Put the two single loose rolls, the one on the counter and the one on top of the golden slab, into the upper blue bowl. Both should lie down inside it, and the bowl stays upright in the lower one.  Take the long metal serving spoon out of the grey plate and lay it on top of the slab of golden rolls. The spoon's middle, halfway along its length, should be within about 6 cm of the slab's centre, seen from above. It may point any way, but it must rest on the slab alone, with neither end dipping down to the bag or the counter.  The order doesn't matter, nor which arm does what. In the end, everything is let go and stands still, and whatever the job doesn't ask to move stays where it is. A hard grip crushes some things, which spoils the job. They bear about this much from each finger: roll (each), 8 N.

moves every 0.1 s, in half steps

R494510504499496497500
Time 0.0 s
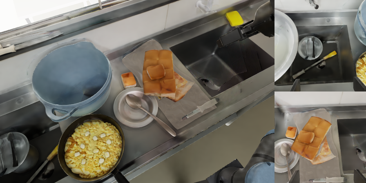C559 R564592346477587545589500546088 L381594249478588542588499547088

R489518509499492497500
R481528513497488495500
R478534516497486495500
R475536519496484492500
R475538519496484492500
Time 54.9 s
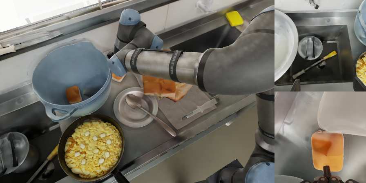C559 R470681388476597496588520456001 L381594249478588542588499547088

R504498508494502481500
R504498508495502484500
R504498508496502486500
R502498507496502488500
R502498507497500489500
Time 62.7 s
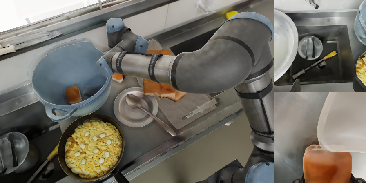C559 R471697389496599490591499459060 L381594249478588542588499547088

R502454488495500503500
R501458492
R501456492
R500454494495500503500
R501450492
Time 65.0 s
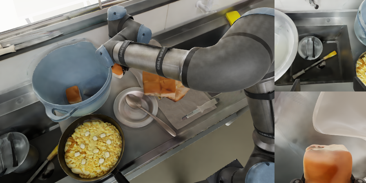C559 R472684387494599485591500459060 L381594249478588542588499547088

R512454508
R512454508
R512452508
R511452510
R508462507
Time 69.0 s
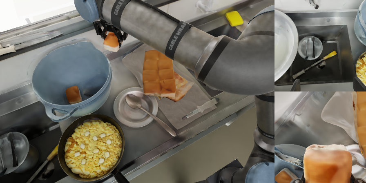C559 R470636385498599488596498472060 L381594249478588542588499547088

R465496472501488496500
R465498472503488497500
R463502471503488497500
R463504471503488497500
R461506470503488497500
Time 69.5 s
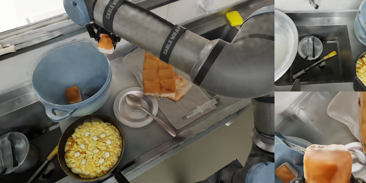C559 R465635381500599489597498478060 L381594249478588542588499547088

R461506470501488496500
R460506468501486496500
R460506468501486496500
R461508470501488496500
R461510470503488497500
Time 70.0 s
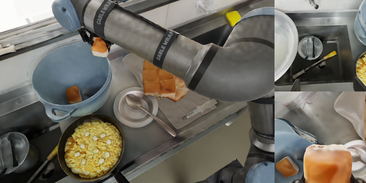C559 R459635377502600490599496484060 L381594249478588542588499547088

R463514471503488497500
R463516471503486497500
R461518470503486497500
R461520470503486497500
R461520470503486497500
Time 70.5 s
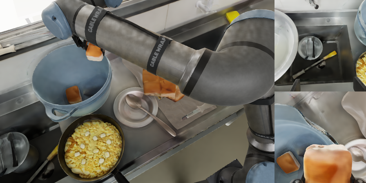C559 R454637372504600492599495491060 L381594249478588542588499547088

R468516477501488498500
R470520477501488498500
R471524478501488498500
R470528477501488496500
R468532477503488497500
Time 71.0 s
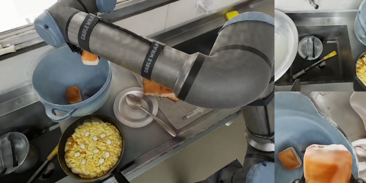C559 R449639369505600493600495497060 L381594249478588542588499547088

R471530480503488497500
R473532481503488497500
R475538481503488497500
R477542482501488496500
R475544479501486496500
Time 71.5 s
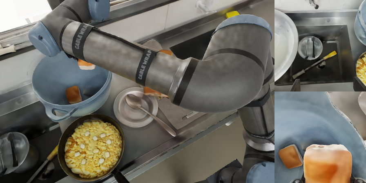C559 R445643366507600495600494503060 L381594249478588542588499547088

R482538484501490496500
R483540486501488496500
R485542489503488497500
R487546489503488497500
R487550489503488497500
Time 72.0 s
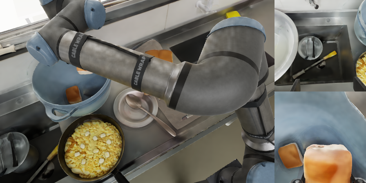C559 R443648364508600497599492509060 L381594249478588542588499547088

R487552489503488497500
R489544490501490496500
R490546492501490496500
R494546494501490496500
R494550494501490496500
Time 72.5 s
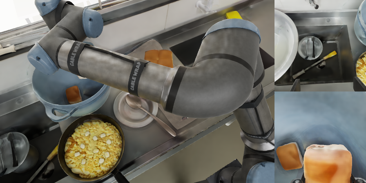C559 R441654363509600499599491514060 L381594249478588542588499547088

R496554494501488496500
R496556494501488496500
R496558494503488497500
R495558496503488497500
R495556496503488497500
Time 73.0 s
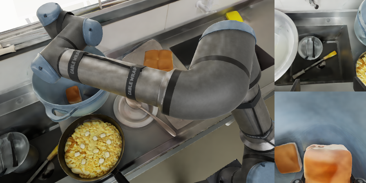C559 R440661362511599500597490520060 L381594249478588542588499547088

R495556496501488496500
R497556497501488496500
R497556495501490496500
R497556495501490496500
R497558495501490496500
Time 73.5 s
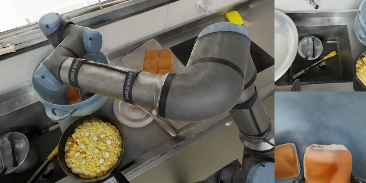C559 R440668362512599502596488525060 L381594249478588542588499547088

R497558495501490498500
R497558497503490499500
R497556497503490499500
R499546497503492499500
R501544498501494498500
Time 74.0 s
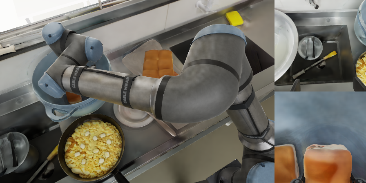C559 R439675362512599504595488530060 L381594249478588542588499547088

R501542498
R503542499
R503542499501496498500
R503540499
R503536499
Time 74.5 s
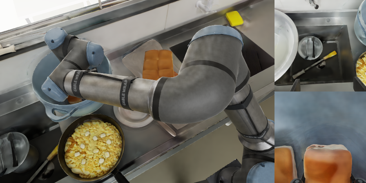C559 R439680362512599504594487531060 L381594249478588542588499547088

R503534497
R503532497
R503530497
R503528499
R501524498
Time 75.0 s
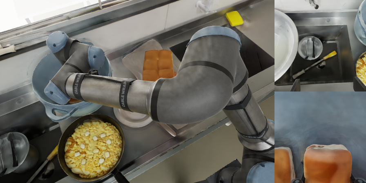C559 R439684362512599504594487532060 L381594249478588542588499547088

R501524498
R503522499501498498500
R503520499
R503520499
R503518499
